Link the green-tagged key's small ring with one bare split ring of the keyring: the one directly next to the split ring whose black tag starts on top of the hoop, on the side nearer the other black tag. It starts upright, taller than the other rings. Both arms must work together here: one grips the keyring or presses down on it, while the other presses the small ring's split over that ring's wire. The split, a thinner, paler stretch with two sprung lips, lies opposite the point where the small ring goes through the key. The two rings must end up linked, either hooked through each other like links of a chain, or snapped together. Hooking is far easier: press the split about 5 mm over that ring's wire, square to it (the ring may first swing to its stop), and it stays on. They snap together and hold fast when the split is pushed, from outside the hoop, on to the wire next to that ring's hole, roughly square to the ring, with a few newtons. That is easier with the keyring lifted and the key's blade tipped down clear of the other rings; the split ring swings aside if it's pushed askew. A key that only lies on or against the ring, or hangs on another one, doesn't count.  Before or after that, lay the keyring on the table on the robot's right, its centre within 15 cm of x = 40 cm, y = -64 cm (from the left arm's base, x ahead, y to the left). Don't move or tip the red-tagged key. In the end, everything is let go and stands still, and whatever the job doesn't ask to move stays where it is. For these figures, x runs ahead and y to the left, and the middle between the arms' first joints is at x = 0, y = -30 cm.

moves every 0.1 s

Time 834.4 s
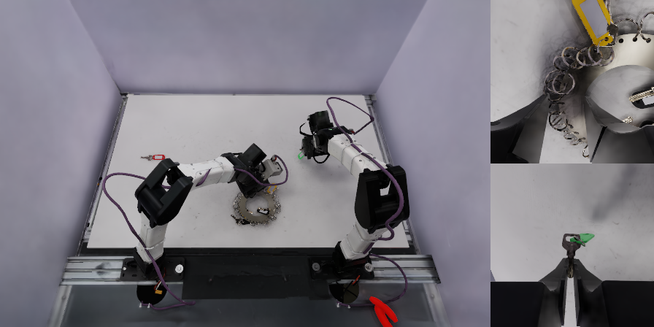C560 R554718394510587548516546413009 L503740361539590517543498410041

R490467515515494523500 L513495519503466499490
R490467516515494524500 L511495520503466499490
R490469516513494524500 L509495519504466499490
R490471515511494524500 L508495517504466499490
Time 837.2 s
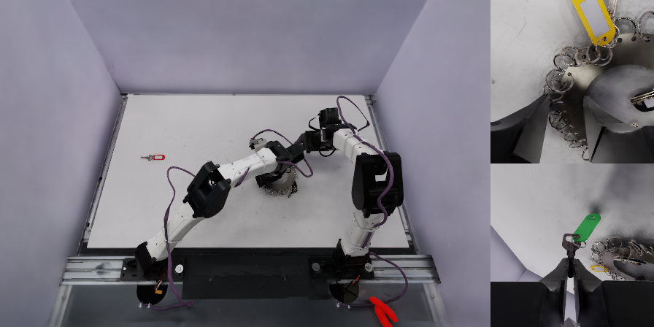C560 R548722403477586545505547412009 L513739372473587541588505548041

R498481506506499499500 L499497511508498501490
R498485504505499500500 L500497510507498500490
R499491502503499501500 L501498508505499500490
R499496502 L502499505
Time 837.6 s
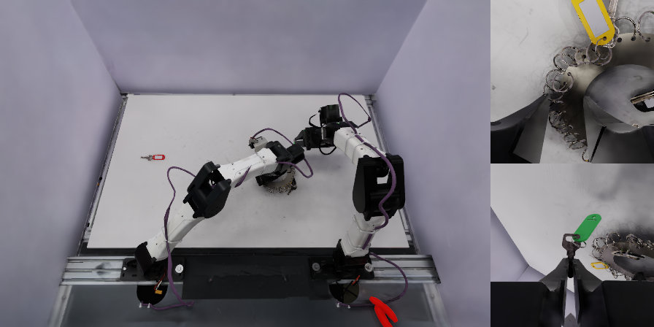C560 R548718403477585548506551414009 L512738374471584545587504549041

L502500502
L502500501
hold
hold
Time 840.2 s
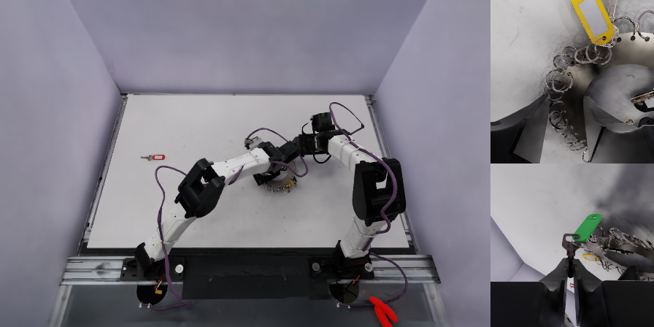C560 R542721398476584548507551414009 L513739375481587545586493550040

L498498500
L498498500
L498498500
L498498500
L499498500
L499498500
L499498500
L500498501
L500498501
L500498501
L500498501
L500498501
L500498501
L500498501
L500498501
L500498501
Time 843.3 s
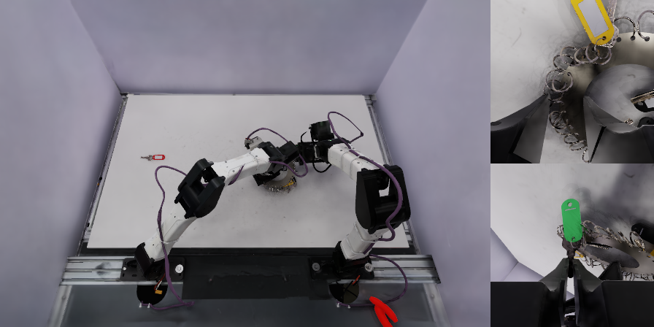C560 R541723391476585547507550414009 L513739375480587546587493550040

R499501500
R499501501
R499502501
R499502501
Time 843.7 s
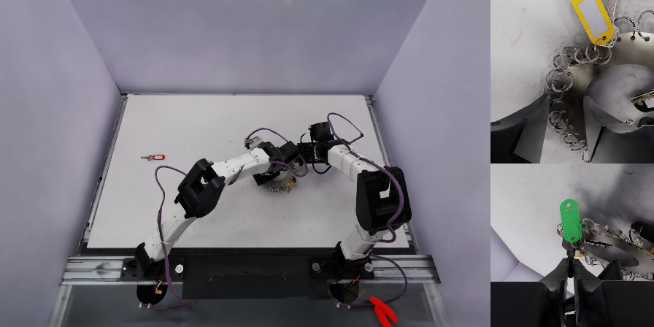C560 R541723390476585548506551414009 L513739375480587546587494550040

R500502502
R500502502
R499502502
R500502502
R500502502
R500501502
hold
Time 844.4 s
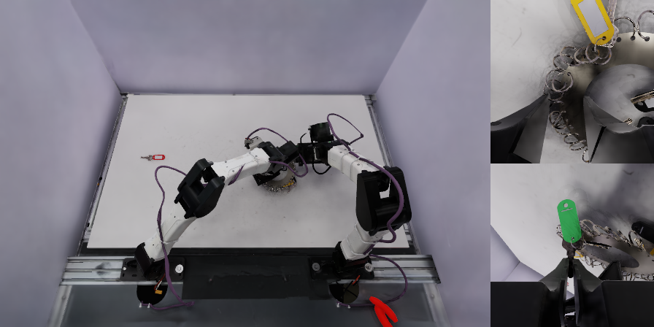C560 R541723390476584548506551414009 L513738375480587546587493550040

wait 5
R499501500
R499501498
R499500498
R499500498
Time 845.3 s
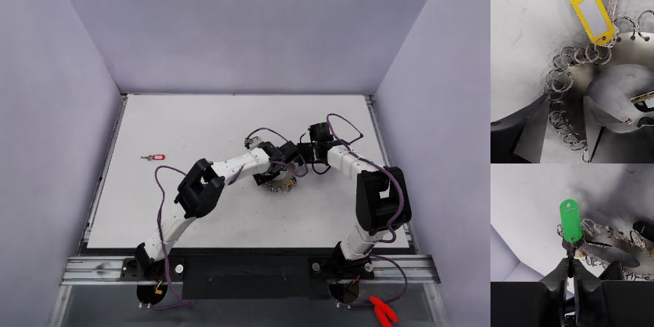C560 R540723390476584549506551414009 L513738375480587546587493550040

R499500497
R499500497
R499500496
R499500496
R499499496
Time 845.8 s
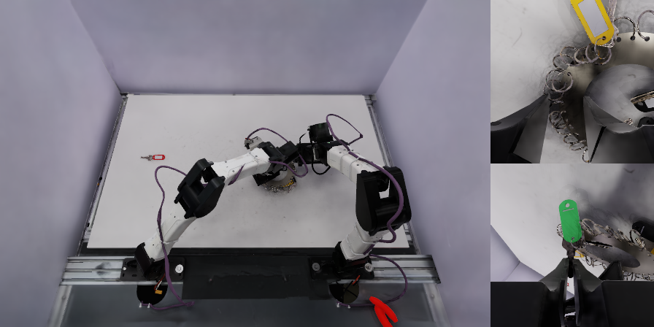C560 R540723390477584549506551414009 L513739375480587546587493550040

R499499496
R499499497
R499499497
R499499496
R499499497
R500499497
R500498497
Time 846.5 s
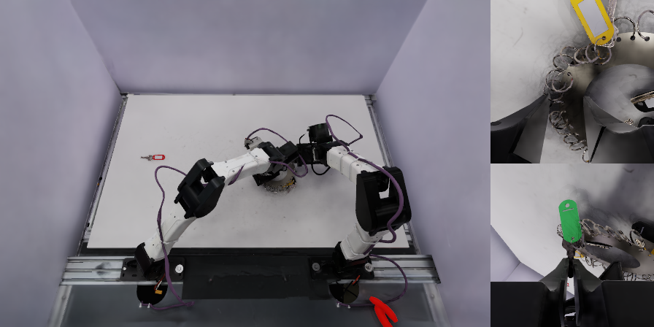C560 R540723390477584549506551414009 L512739375480587546587494550040

R500498497
R500499497
R500499498
R500500498
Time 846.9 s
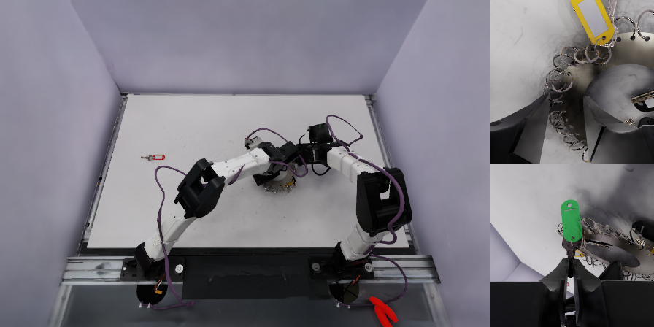C560 R540723390477584549506552415009 L512739375480587546587494549040

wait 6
R500500500
R501500502
R501500503
R501500504
R501499505
R501499505
R501500506
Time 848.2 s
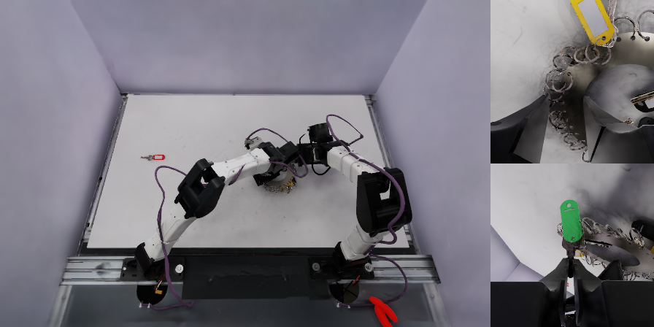C560 R540722390477584549506551414009 L513739374480587546587494549040

R501500506
R500500506
R501500506
R501500506
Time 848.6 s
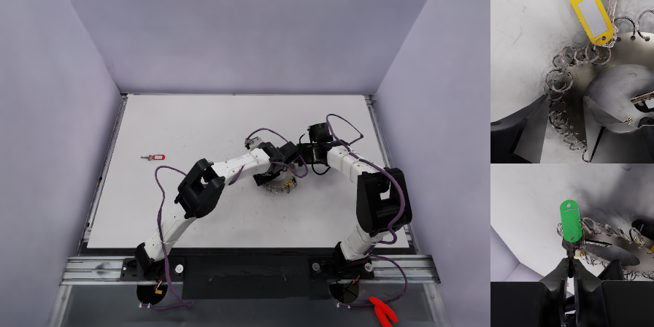C560 R540722390477585548506551414009 L513739374480587546587494549040

R501500506
R500501506
R500501505
R500500504
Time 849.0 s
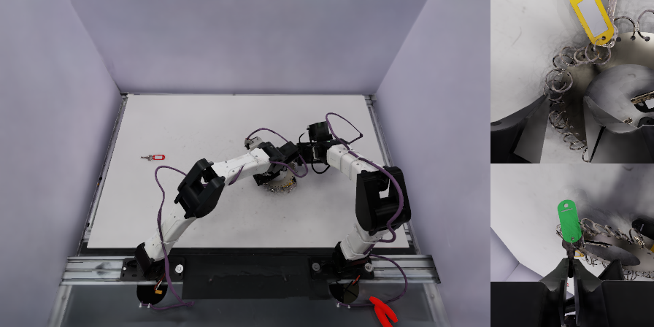C560 R540722390477585548506550414009 L513739375480587546587493550040

R500500503
R499500503
R499499503
R499499502
hold
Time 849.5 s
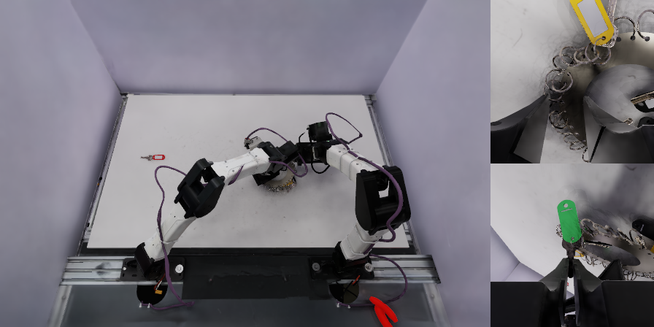C560 R540723390477585548506550414009 L512739375480587546586493550040

hold
hold
R500499501501500500512
R500500501501500500512
R500500501501500500510
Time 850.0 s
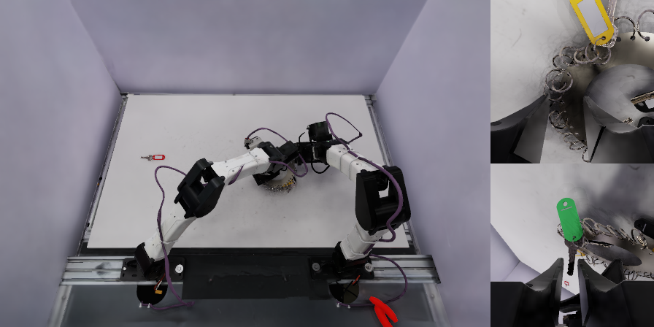C560 R539722391476584549506551414019 L513739375481587546586493550040

hold
R501501499
R501502498
R501502498
R502498496
R504493493
R509486494
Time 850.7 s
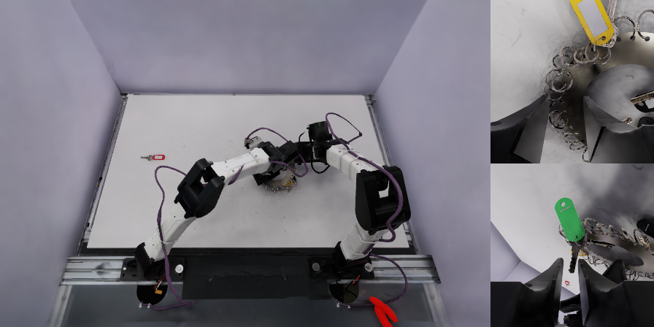C560 R540722391476584549506552415020 L513738375481587546586493550040

R515480494
R517475497
R516472501
R509475502
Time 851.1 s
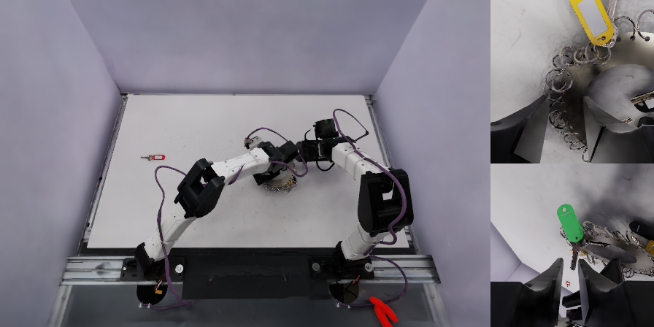C560 R544719391477585548506550414020 L513738375481587546586493550040

R504482499
R501486497
R501486498
R501486499
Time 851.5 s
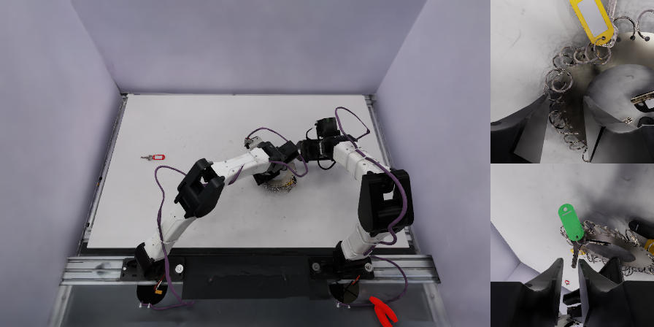C560 R545719390477585547507549413020 L513738375481587546586493550040

R501485499
R501486500
R501490501
R500496501
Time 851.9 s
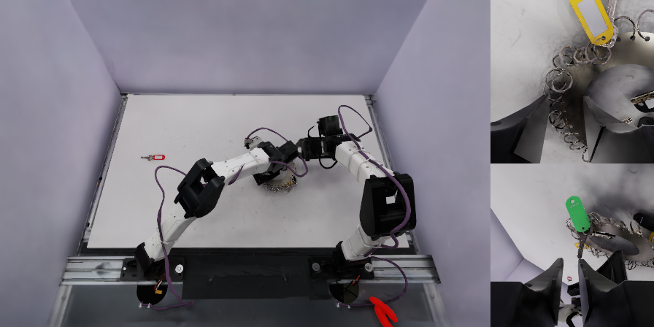C560 R545714390477584549506552415020 L513738375481587546586493550040

hold
R500503500
R500503500
R500502501
R500502501
R500502501
R500502501
R500502501
R500502501
R500503500
R500502500
R500502500
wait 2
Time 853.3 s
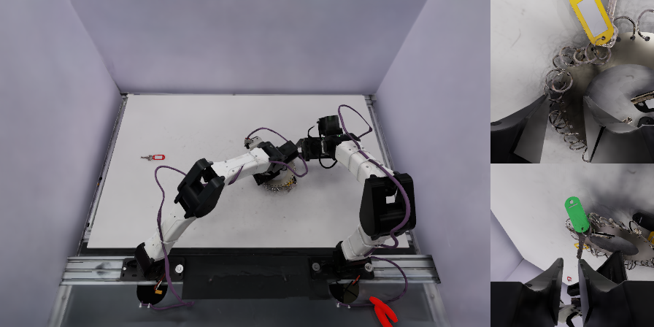C560 R545715390477584549506551414020 L513738375481587546586493550040

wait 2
R510499501
R520497502
R533495504 L504500502500503501490
R540493503 L509500503501506501490
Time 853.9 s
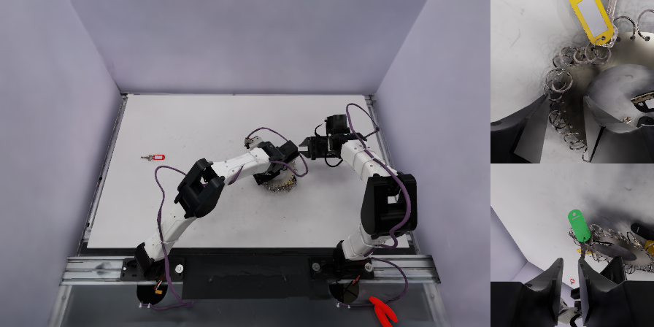C560 R552714392478584550504552415020 L513738375481587547587492549040

R537492501 L511500505502507501490
R536493499498496499500 L513505505502511503490
R535494498498495499500 L516509508503514504490
R536494498497495499500 L520509511504516504490
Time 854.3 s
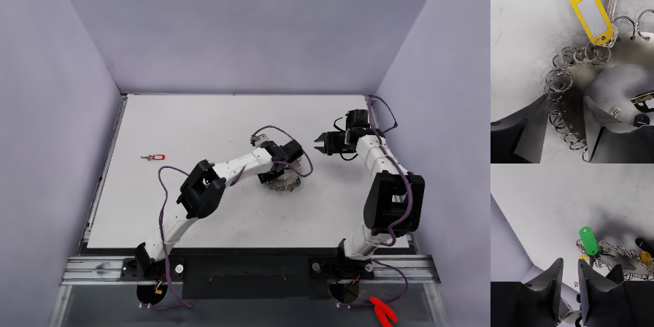C560 R566711395479584551503553415020 L518737376485586549591492541040

R539495496496494498500 L523508514506518504490
R539494495495493497500 L524505516507519504490
R537494494495493497500 L524504517508519503490
R537494493494492496500 L525504518508520503490
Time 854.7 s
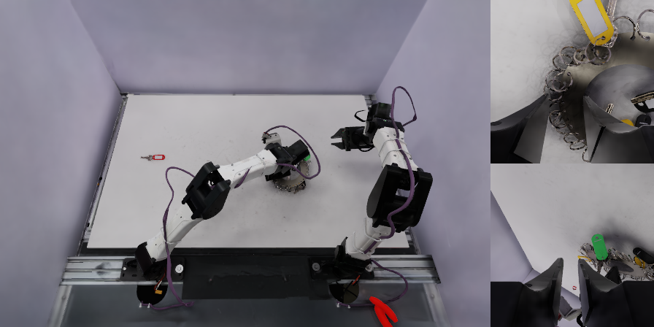C560 R581708397481585549507551414020 L525737379493584555597493524040

R537494492493491494500 L525504518508520503490
R536494492492491494500 L526504518508519503490
R536494490491491493500 L530504519508521503490
R534495488491492493500 L531503518508521502490
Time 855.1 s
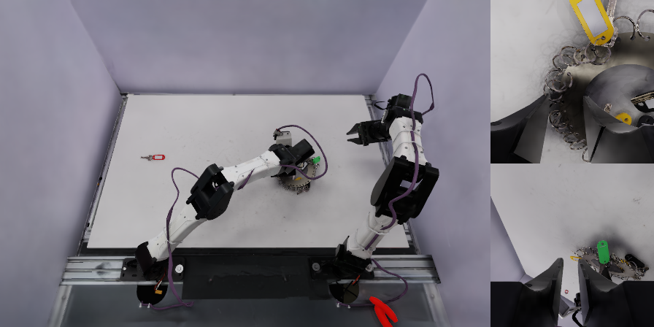C560 R594704399484587546514548413020 L532737383501580560600494505040

R525498487491493494500 L526503516507518502490
R520500487491494495500 L525504514507518502490
R515502487492495496500 L525504513506518501490
R513502489493496496500 L525505512505517500490
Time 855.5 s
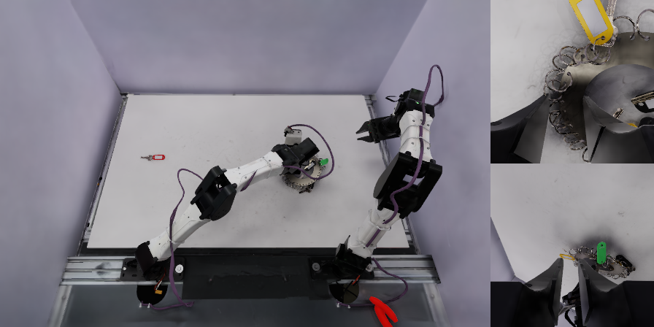C560 R601703398486590542521544412020 L537737386509577564599497489040

R509502489494497497500 L524506511504516500490
R505502490495498498500 L522507509503514500490
R501502492496498498500 L521507507503512499490
R500503493496499499500 L519507506502511499490
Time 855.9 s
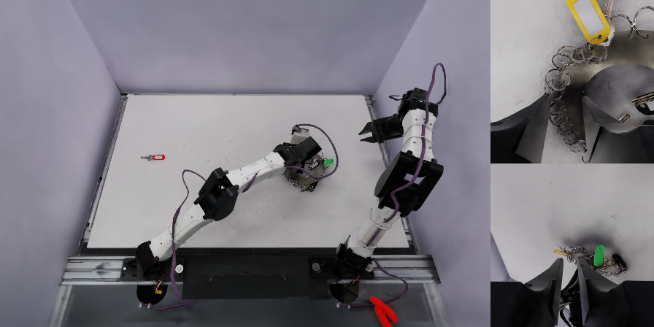C560 R603703397486591540523542412020 L541737389514575565598500479038

R500503494496500499500 L516506504502509498463
R500502495497500499500 L513513504500508500473
R500502495 L510520502499508502500
R500501497 L509521502499508502500
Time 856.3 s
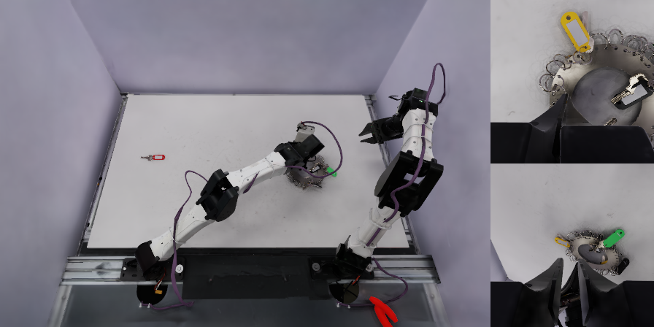C560 R603703396486592538523540411020 L546733391521571567596497473000

R500501498 L504520499498507503500
L502517499498505503500
L502516499498504502500
L502516499498503501500
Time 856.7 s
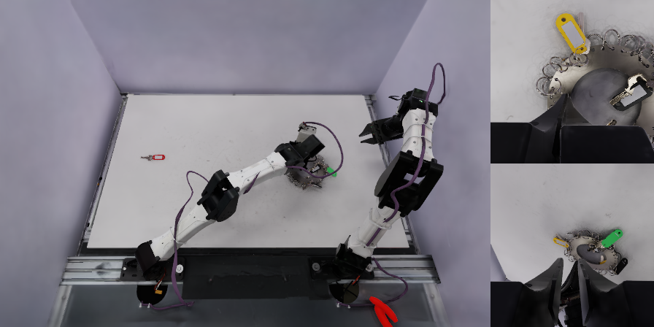C560 R603703396487592537523539411020 L547734391522571567595499470000

L500517498497503502500
L500517498497503502500
L500517498498503502500
L500515499
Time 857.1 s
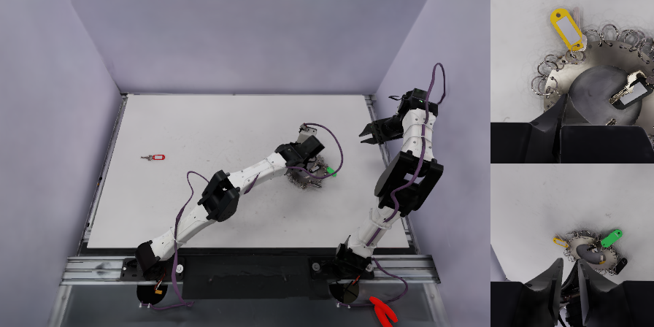C560 R603703396487592537523539411020 L548736391523572565595499468000

L498511500
L499506500
L498506500
L497505499
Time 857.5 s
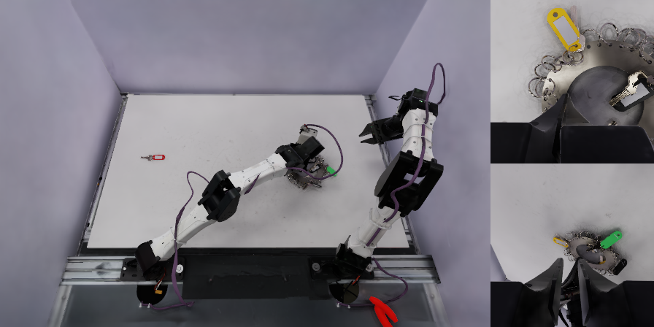C560 R603703396487592537523539411020 L548737391524572565594499467000

L496505499
L496505499
L496504498
L496503497
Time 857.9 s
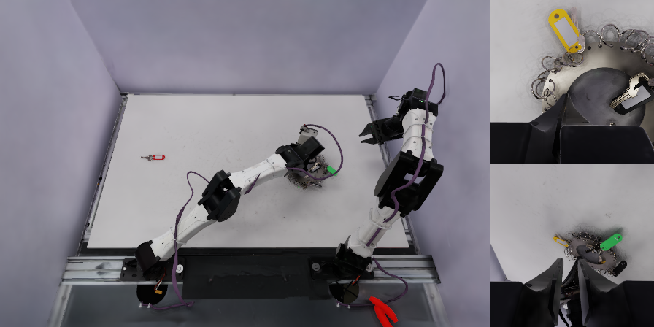C560 R603703396487592537523539411020 L549737391525571566594498467000

L496504497
L495503497
L497497498
L498491498
L498484497
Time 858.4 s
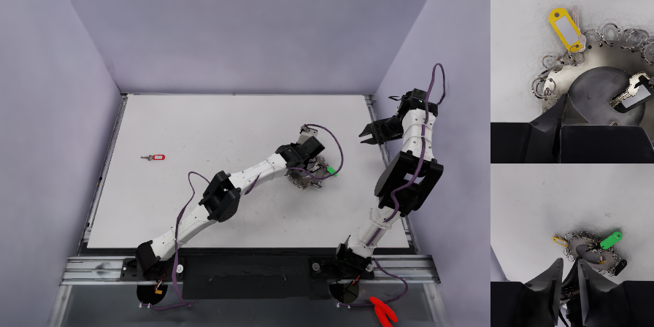C560 R603703396487592537523539411020 L548737391524572565594499466000

L497477497
L490468492499499500540
L487457491500499499540
L484450488501499498540
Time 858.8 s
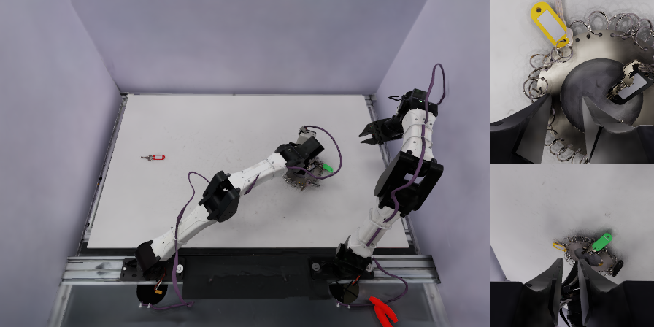C560 R603704396487592537523539411020 L545738389520576562594503466038

L487437490504499494512
L492438494505499492508
L499439498507499490500
L507446503507499489500
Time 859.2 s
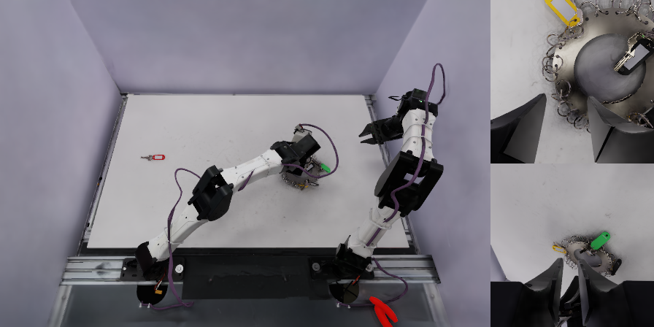C560 R603704396487592537523539411020 L538731384517578560594506466049

L509456504507499490500
L510462505506499491500
L509465505506499492500
L510463505506499491500
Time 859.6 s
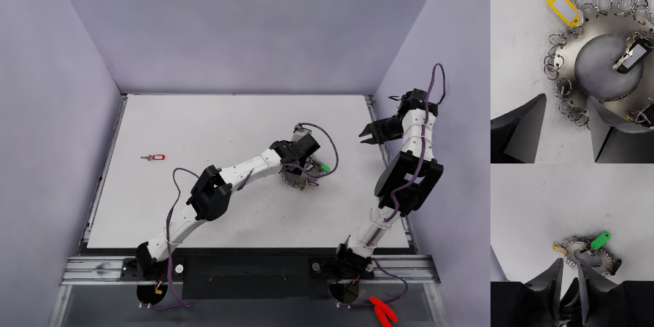C560 R603703396487592537523539411020 L538729384518578560594505466049

L510463505506499491500
L509464505506499492500
L508470504505499493500
L505482502503499496500
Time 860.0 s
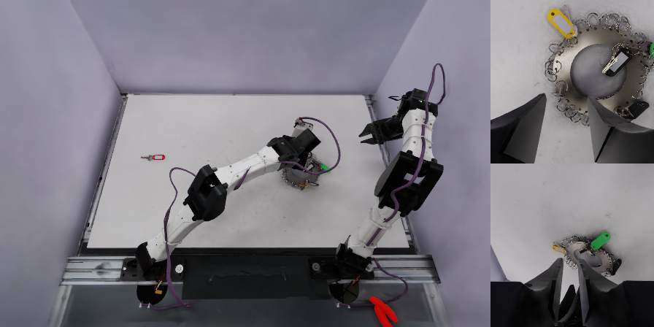C560 R603703396487592537523539411020 L539721385522574563594501466049

L503494501
L501501501
L500503501
L499505501
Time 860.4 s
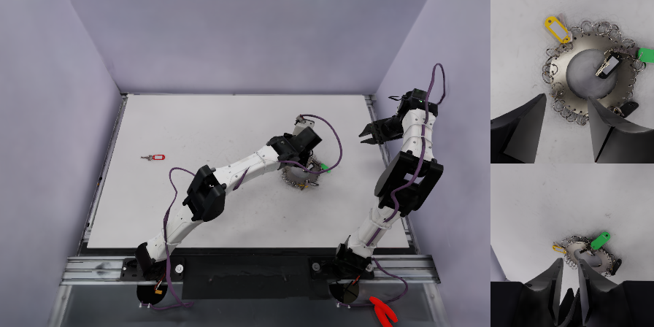C560 R603703396487592537523539411020 L541717385525572565594498466049

L497508500
L497511499
L497512499499499503500
L497511499
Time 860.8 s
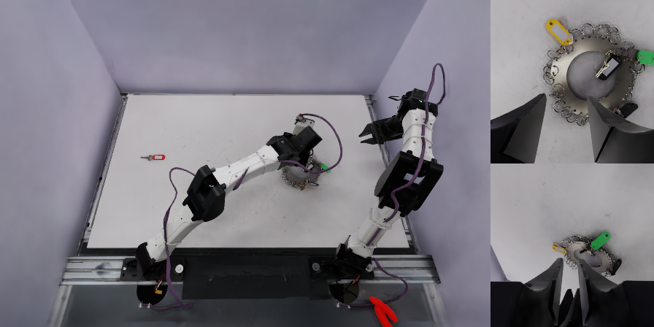C560 R603703396487592537523539411020 L541717385524572565594498467049

L498511499
L498511499
L499509499
L499505499
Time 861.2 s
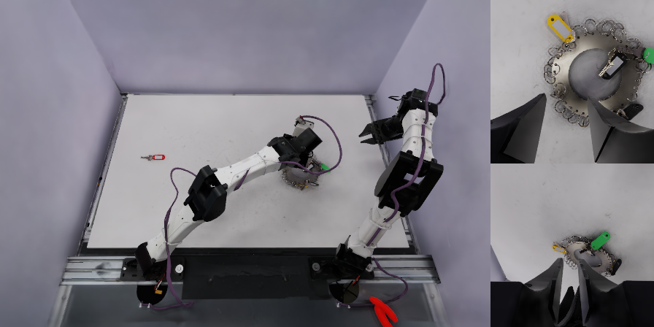C560 R603703396487592537523539411020 L540719385522573565595500468049

hold
hold
hold
hold
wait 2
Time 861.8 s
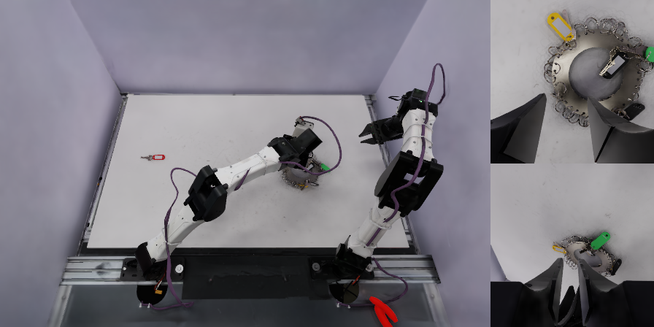C560 R603703396487592537523539411020 L540720385522573564595500468049

hold
L501497501
L502496501
L502496501
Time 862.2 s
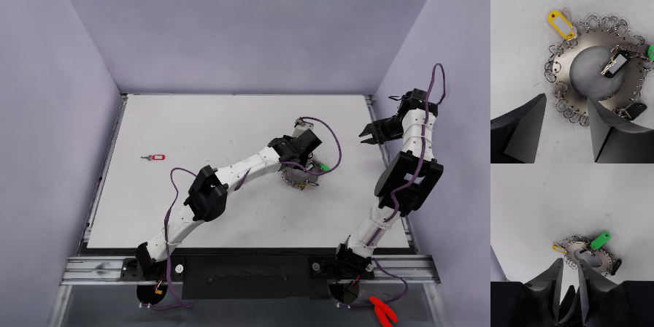C560 R603703396487592537523539411020 L540721385522574564595501468049

L502495501
L502496501
L502496501
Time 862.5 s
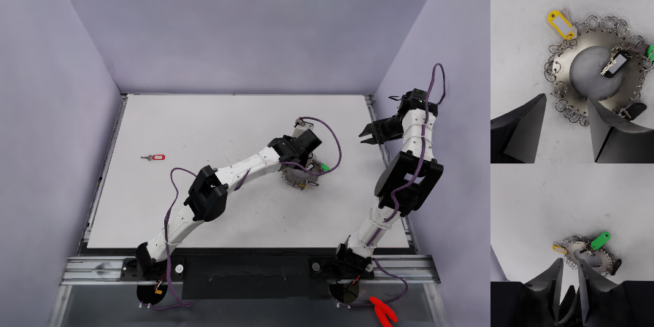C560 R603703396487592537523539411020 L540721385522574564595501468049

done
